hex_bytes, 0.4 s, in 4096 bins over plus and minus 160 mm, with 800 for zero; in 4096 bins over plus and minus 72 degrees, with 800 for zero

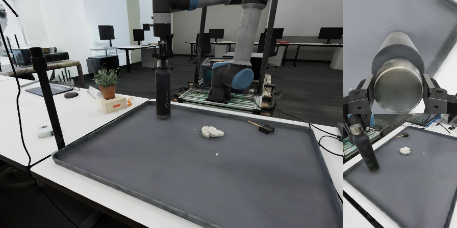R -39 127 871, 0 100 0, -7 0 100, 46. Camera 398, 0 40 92, 100 1 0

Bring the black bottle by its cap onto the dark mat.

7FB808845800800800EDB
